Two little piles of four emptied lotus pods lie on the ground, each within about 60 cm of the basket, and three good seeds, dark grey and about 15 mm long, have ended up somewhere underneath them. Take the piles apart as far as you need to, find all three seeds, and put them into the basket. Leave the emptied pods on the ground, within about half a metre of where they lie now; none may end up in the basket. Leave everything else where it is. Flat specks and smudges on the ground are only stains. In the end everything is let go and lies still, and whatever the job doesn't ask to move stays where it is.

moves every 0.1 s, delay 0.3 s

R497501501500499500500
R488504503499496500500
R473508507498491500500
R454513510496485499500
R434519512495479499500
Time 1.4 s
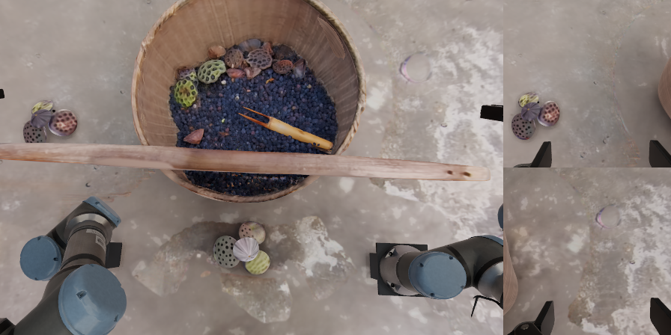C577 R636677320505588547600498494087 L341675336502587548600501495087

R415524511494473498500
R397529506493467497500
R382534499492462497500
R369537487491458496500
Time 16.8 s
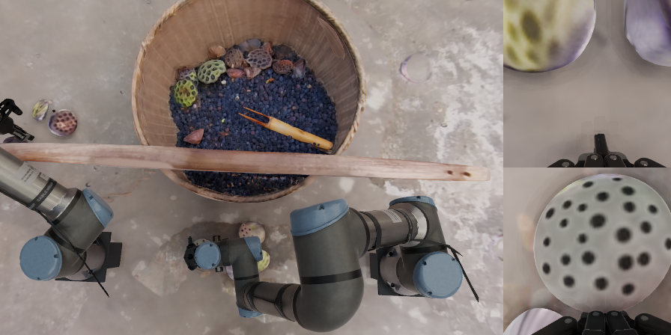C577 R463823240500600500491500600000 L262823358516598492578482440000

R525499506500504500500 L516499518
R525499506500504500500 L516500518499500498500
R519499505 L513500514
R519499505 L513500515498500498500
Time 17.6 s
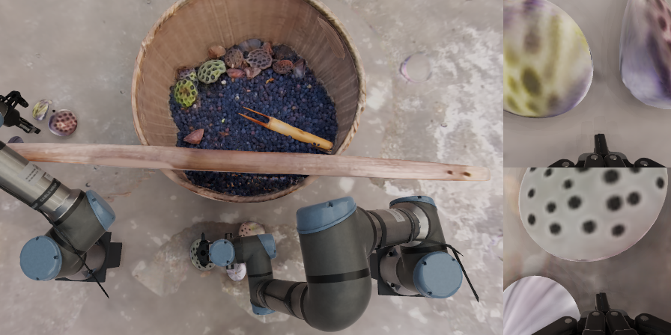C577 R473823242500600500495500600000 L269822365519598491577480440000

R524498505502503500500 L516500518496500497500
R525499505502503500500 L517500518496500497500
R525499505502503500500 L517500518496500497500
R520499504502503500500 L513500514497500498500
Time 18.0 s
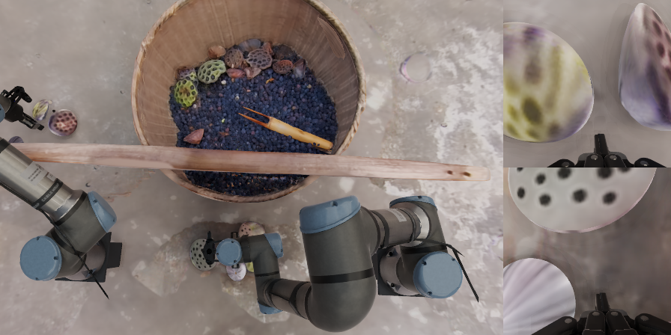C577 R478823243500600501498499600000 L272822369521597488577476440000

R516499508502503500500 L515500510496500499500
R513499512503503501500 L517500505495501501500
R511499516503503501500 L520500502494501502500
R511499519504503501500 L522500500493501503500
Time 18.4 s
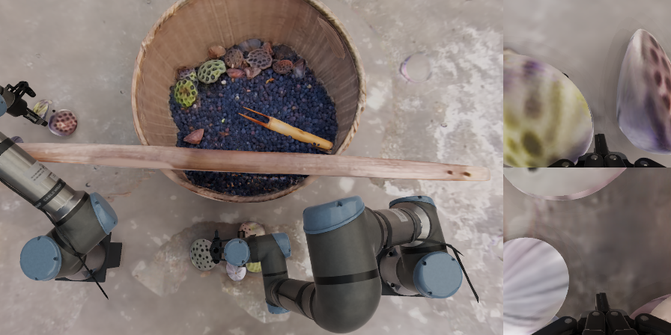C577 R484823244500600503500497600000 L276822373523596484576472441000

R509499516503502500500 L518500500494501503500
R509499517503502500500 L519500500494501503500
R509500518503502500500 L520500499494501503500
R510500519503503500500 L522499499494501504500
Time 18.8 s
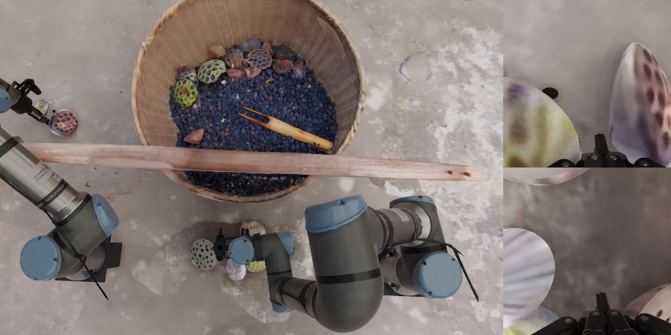C577 R486823247500600506503494600000 L280822374522596480576471442000

R510500521504503500500 L523499499493501504500
R508500517503503500500 L519499499494501503500
R508499517503503500500 L519499499496501503500
R509499518503503501500 L520499499497500503500
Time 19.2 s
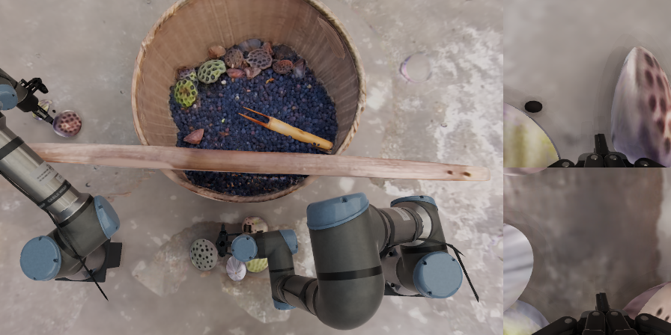C577 R488823251500600508504492600000 L285822374519595475576470443000

R510499519504503501500 L521499499498500503500
R511499521504503501500 L523499499498500504500
R511499522504503501500 L524498499499501504500
R511499522504503500500 L525498499499501504500
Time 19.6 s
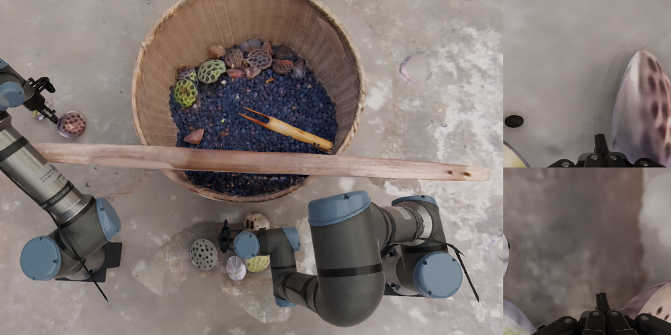C577 R490823255500599511507489599000 L290822373516594471577469444000

R511499522504503500500 L525498499499501504500
R511499522504503500500 L525499499499501504500
R509499518503503500500 L520499499499500503500
R505499508501503500500 L508499500
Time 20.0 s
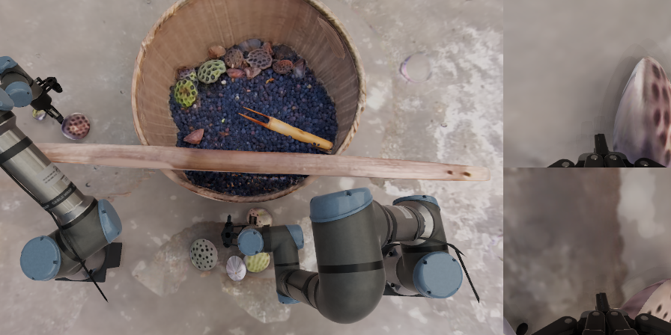C577 R493823260500599514509486599000 L295822373513594469577471444000

R501499498 L497499502500500499500
R498499489498503501500 L487498503501499498500
R496499483497503501500 L481498504502499497500
R495499479496503500500 L478499504502499496500
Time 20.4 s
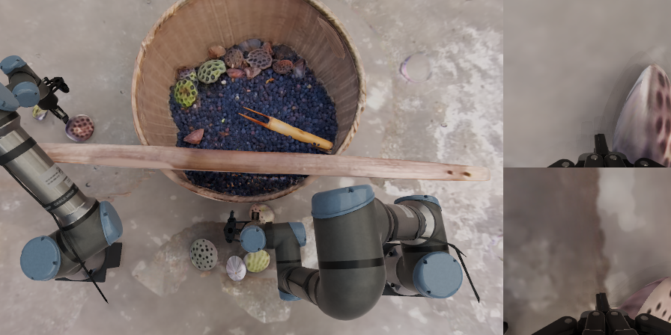C577 R495823264500599517511484598000 L300822373511594468578472444000

R494499478496503500500 L477500504502499496500
R493499478496503500500 L476500504502499495500
R493499478496503500500 L476500504502499495500
R494499482497502500500 L480500503502499496500
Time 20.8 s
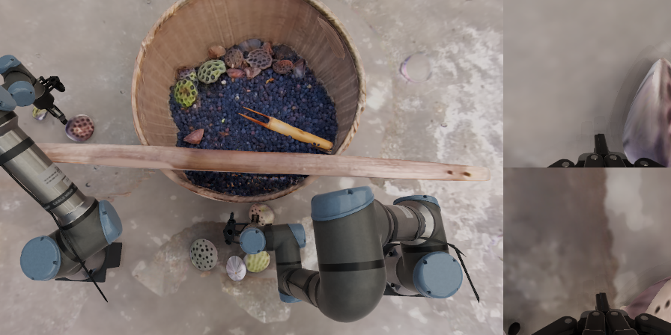C577 R494823261500599515514486598000 L296821374513594469577471444000

R494499482497502500500 L480500503504499496500
R494499481497502500500 L480500503506499496500
R493499480496503500500 L478500503509498495500
R493499479496503500500 L477500504510498495500
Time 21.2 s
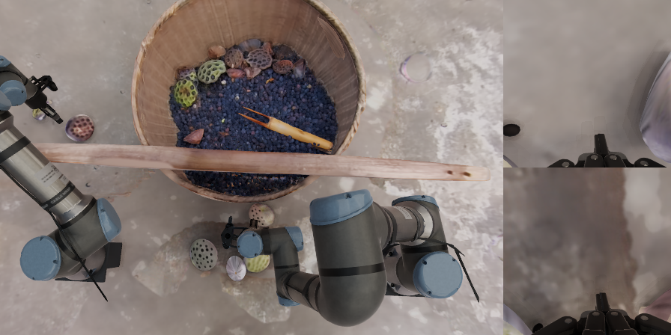C577 R492822256500599512516489598000 L291821375517594471577469444000

R494499483497503500500 L481500503509498495500
R495499482497502500500 L481500503509498495500
R495499482497502500500 L480499503510498495500
R494500480496503500500 L479499503510498495500
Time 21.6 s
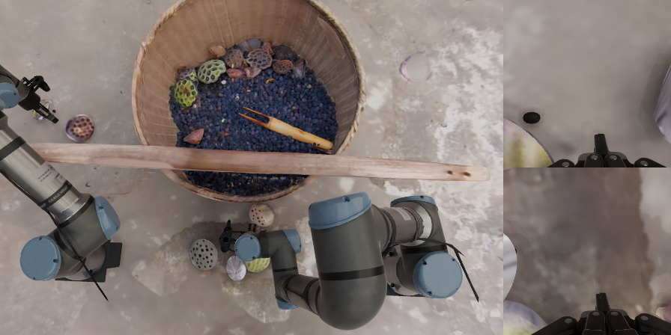C577 R491822252500600509518491598000 L286822376520595477576470443000

R494500479496503500500 L477499503511498494500
R495500483497502500500 L482499502509499496500
R501500483497502500500 L484500506510499497500
R506501483498502500500 L487500510512499499500
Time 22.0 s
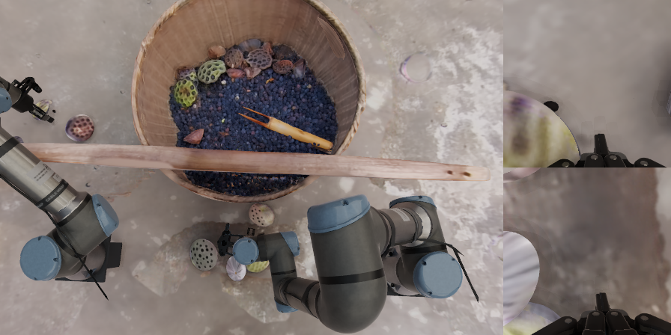C577 R489822247500600506520494598000 L281822376525596485576471441000

R511501482498503500500 L488501514513498500500
R514501481498503500500 L488500516514498501500
R515500481498503500500 L488500517515498501500
R516500480497503500500 L488499518516498502500
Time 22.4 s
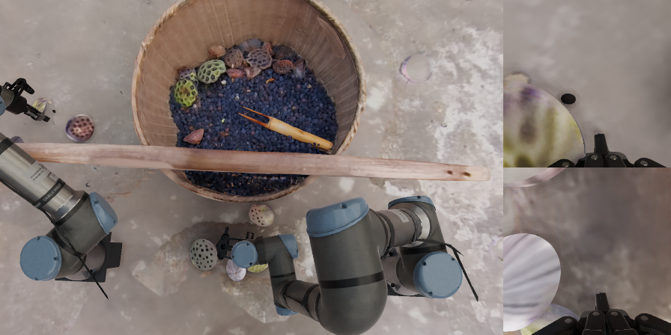C577 R489822243500600504522496598000 L277821378528596493575474440000

R516500480497503500500 L488499518516498502500
R517500480497503500500 L488499518516497502500
R517500480498503500500 L487499518514498502500
R517499480499503500500 L488500518511498502500
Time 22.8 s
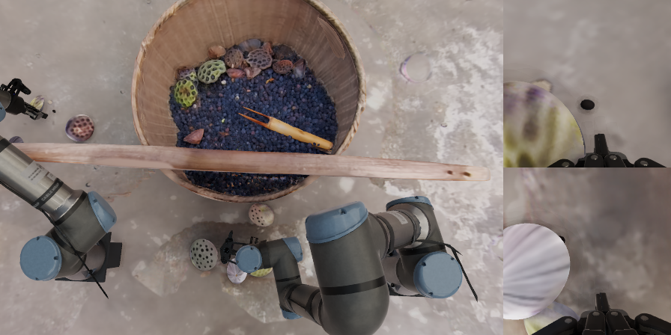C577 R492822239500600502524498597000 L274822382527596505577482438000

R517499480 L488500518509498502500
R517499480 L488500518507499502500
R517499480500502499500 L488500519507499503500
R517499480 L487499519506499503500
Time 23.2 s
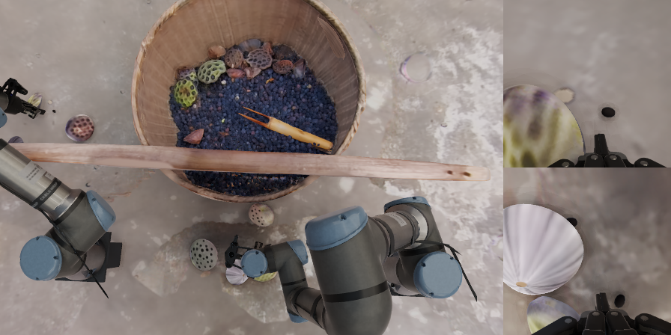C577 R495822234500600500527500596000 L271821387525595517578491438000

R517499480500502499500 L487500519506499503500
R517499480 L487499519506498503500
R513499484500502500500 L490500515505499502500
R508497491 L493496506503499502500
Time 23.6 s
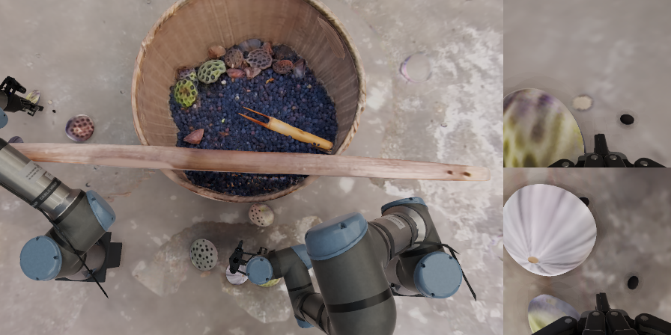C577 R499822229500600500528500596000 L268821391522595523579496438000

R503494498 L496492497
R499492503 L498489489
R497490506 L498486484
R497489508 L498484482499500500500
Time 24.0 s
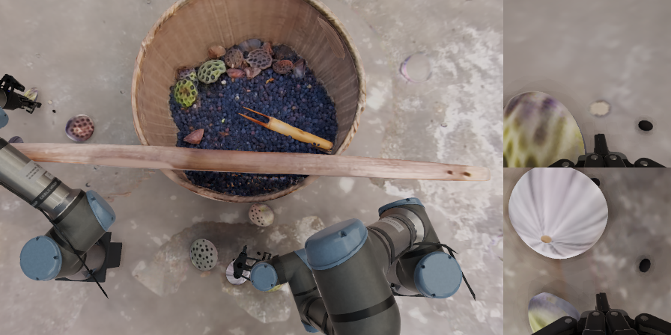C577 R502822225500600500530500595000 L266821394520594527579500439000

R495489508 L498483481
R495488508 L499483480
R495489508 L499484481
R494488509500500500540 L499485480499500500540
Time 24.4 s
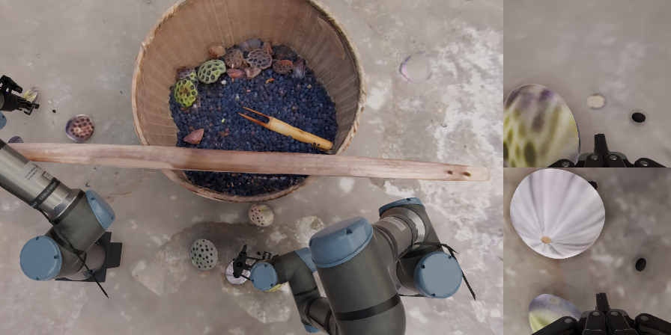C577 R502820226500600500530500595000 L265819391520594527579501439000

R494488509500500500540 L499486480499500500540
R493488510500500500540 L499488480499500500540
R494488510500500500540 L499489481499500500540
R494488510500500500530 L499490482499500500530
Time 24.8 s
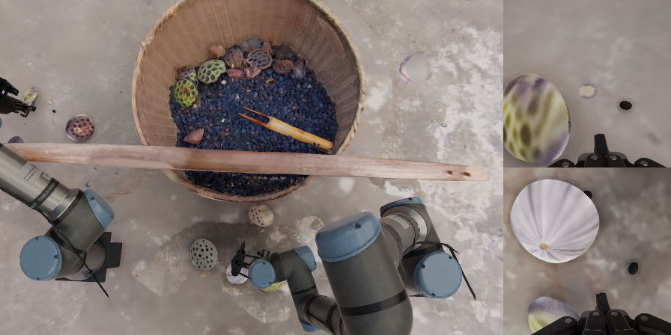C577 R501817228500600500530500595000 L265815387520594526579500439000

R494489509500500500514 L499490483499500500516
R495491508500500500505 L499492486499500500505
R496492507500500500505 L499492487499500500505
R496493506 L499493488
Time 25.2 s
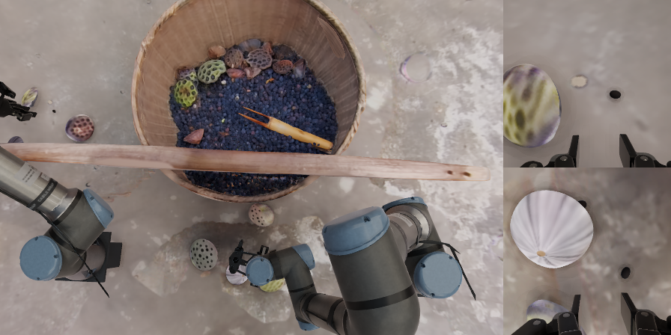C577 R499815230500600500530500595040 L265812382520595525579499439040

R496493506 L499493489
R497493505 L499494489
R497494505 L499494490
R497494505 L499495491
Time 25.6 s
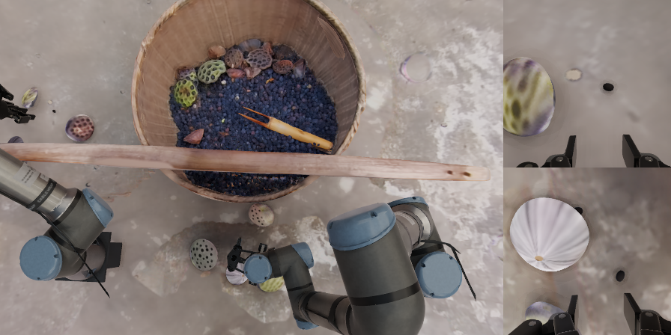C577 R498813232500600500530500595046 L265811379520595524579499439045

R497495505 L499495492
R498495504 L499495493
R498495504 L499496493
R498496504 L499496494
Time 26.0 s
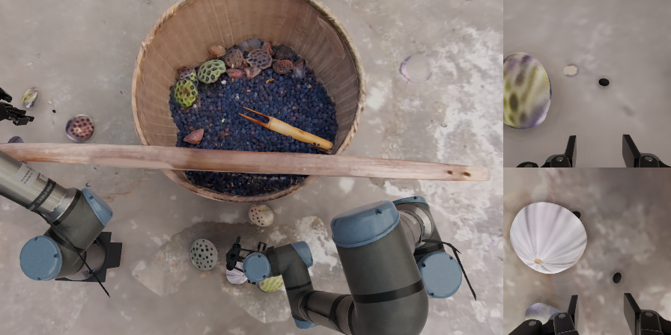C577 R497811233500600500530500595046 L265810377520595524579499439045

R498496503 L500496494
R498497503 L500496495
R499497503 L500497495
R499497503 L500497495
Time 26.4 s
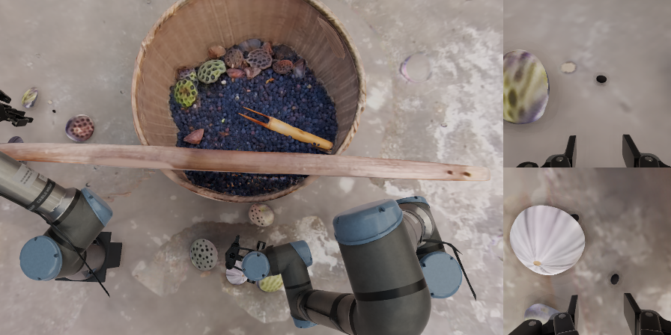C577 R497810233500600500530500595046 L265809376520595524579499439045

R499497503 L499497495
R499497503 L499497495
R499497503 L499497496
R499497503 L500497496
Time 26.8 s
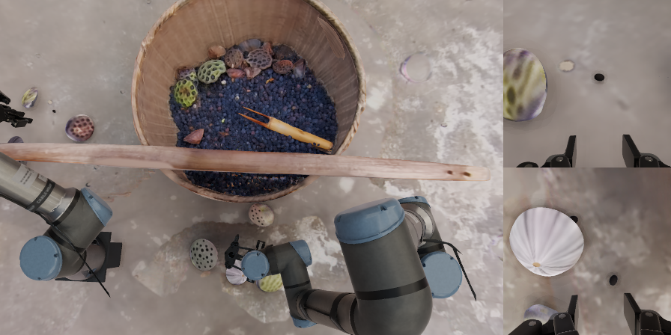C577 R496810234500600500530500595046 L265808375520595524579499439045

R499497502 L500497496
R499497502 L500497496
R499497502 L500497496
R499497502 L499497496
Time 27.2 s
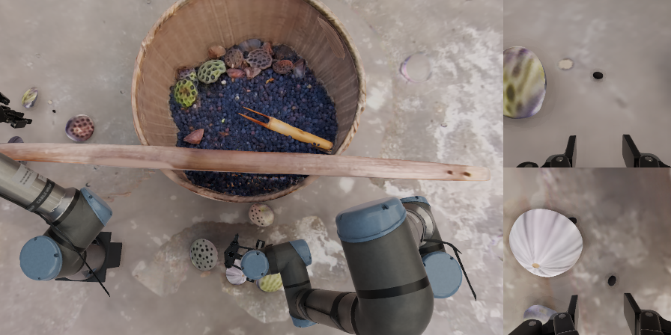C577 R496809234500600500530500595046 L264808374520595524579499439045

R499498502 L499498497
R499498502 L499498498
hold
hold
